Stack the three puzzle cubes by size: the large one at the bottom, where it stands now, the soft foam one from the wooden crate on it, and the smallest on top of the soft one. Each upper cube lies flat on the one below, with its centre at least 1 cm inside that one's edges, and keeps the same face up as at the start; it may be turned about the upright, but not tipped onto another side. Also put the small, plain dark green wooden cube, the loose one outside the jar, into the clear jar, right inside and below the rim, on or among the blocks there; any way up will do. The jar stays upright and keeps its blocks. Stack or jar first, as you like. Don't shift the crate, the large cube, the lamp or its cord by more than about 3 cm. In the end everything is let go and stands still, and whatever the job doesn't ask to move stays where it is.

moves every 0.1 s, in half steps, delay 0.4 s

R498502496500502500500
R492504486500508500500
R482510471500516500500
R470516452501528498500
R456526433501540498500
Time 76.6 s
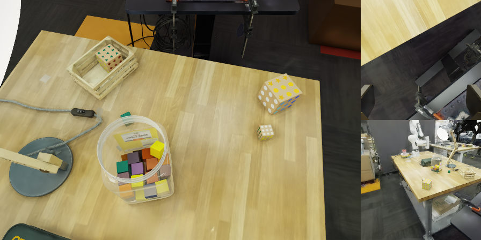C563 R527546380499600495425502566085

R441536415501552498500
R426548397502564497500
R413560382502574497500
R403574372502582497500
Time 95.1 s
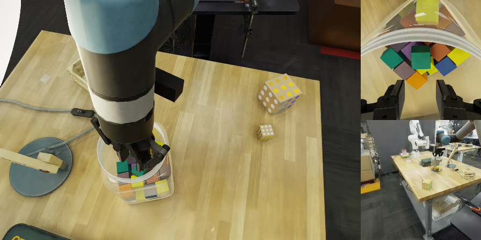C563 R480604278490598482587500451031

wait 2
R502478504
R505460507
R508422514
R511390518
R515364530500500500531
R520348542500500500531
R525346563498500499531
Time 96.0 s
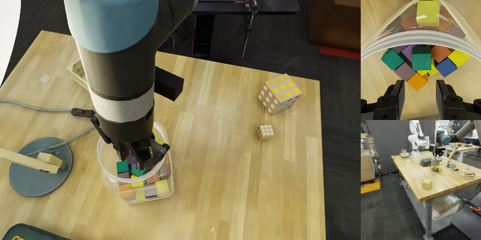C563 R480603279490598482587500451031

R531348583498500499531
R527384569497500501517
R520422553
R511454532
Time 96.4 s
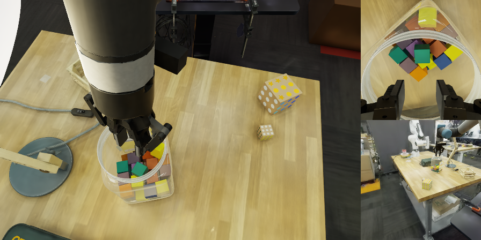C563 R481590282490598483587500451038

R506474517
R502484508
R501488505
R501492503
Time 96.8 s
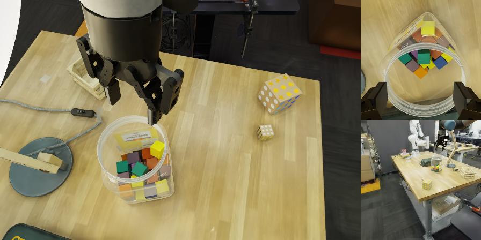C563 R484576290490598482587500451062

R501496503
R500498500
hold
hold
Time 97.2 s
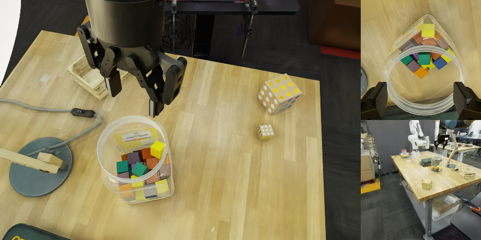C563 R485574292490598482587500451062

R497504501
R492508507502496501500
R480516514503492502500
R470524524505484503500
R458534536509478505500
R446544549510470506500
R437552560512464507500
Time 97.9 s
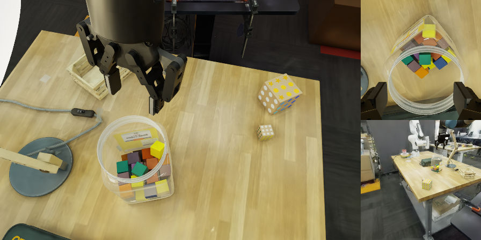C563 R485573292490598482588500452062

R427560573514458508500
R423566585514452508500
R420572594517448507500
R418576605517444507500
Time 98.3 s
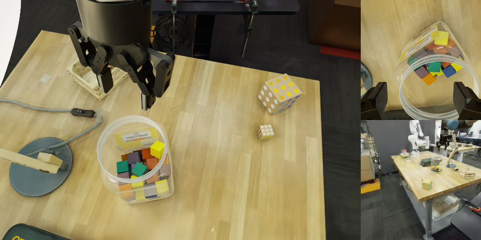C563 R480577296489598484591503459062

R420578613518440506500
R422580621519438504500
R425582628519436504500
R431582631520434502500
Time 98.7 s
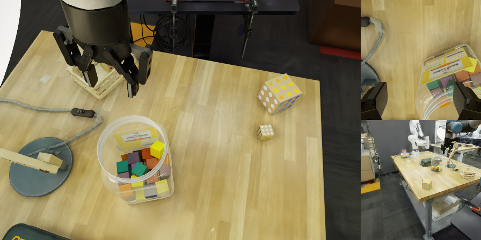C563 R471585306489599488597508478062

R436580634520434502500
R445578634519436499500
R452574634517436498500
R458570631516438496500
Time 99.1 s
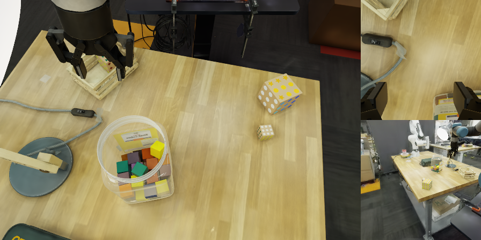C563 R462595321489599493599511504062

R466566626516440496500
R473562618515444495500
R479556611512448495500
R485550600512454495500
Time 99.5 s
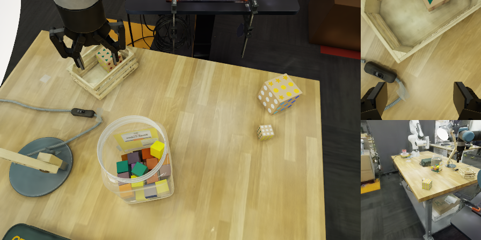C563 R454604337490600499594509532062

R490542589509460496500
R493534575507466495500
R496528558506472497500
R496520542504480498500
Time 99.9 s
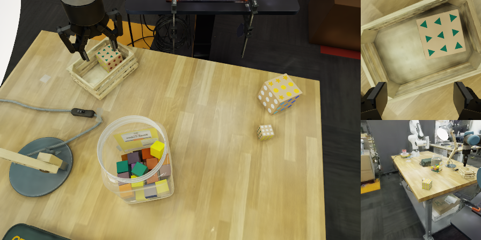C563 R451612351492600503584505554062

R498512527503488499500
R498506515501492498500
R499504506
hold
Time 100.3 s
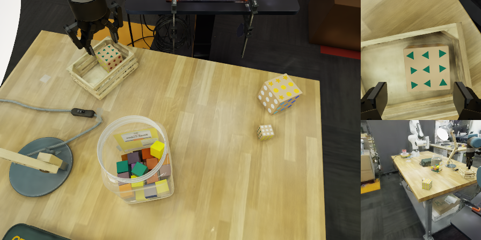C563 R450616361494600506575501566062

hold
hold
hold
R498512499
